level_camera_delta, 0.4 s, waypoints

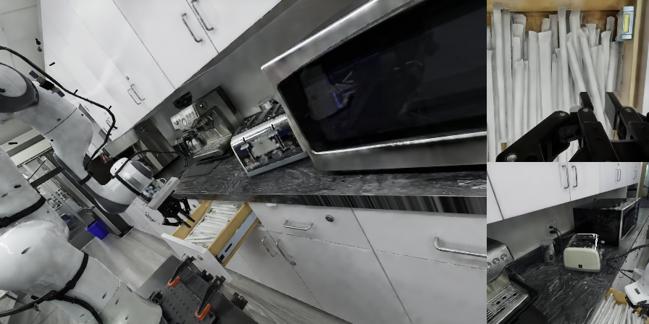R -485 379 789, 21 98 -1, -67 13 -73, 18. Camera 371, -20 32 93, 85 53 0

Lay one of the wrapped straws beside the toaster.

R530529529501494519501
